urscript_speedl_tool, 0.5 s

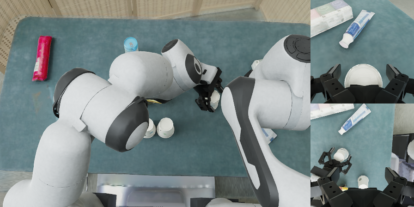R 269 773 266, -1 100 0, -5 0 -100, 85. L 254 1042 374, 62 71 -34, -48 -1 -88, 85. Camera 1100, 1 94 33, 100 -1 0

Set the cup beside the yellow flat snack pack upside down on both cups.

speedl(in_tool([0.000, 0.000, 0.000, 0.00, 0.00, 0.00]), a=5) # right
rq_move(0) # right
speedl(in_tool([-0.001, 0.000, -0.001, 0.00, 0.00, 0.00]), a=5) # left
rq_move(1) # left
